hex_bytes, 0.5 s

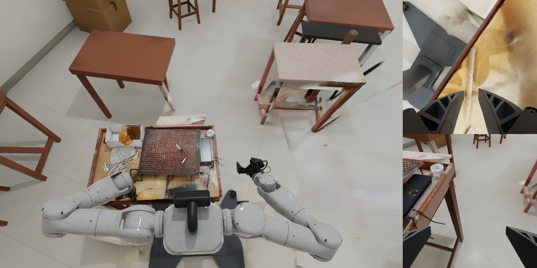R 271 1189 448, -25 59 77, 96 2 29, 89. L -399 1305 281, 0 100 0, -60 0 80, 28. Camera 1334, 1 88 47, 100 -1 0

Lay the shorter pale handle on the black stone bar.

80080080080080080001980280088D7F5807904AFE
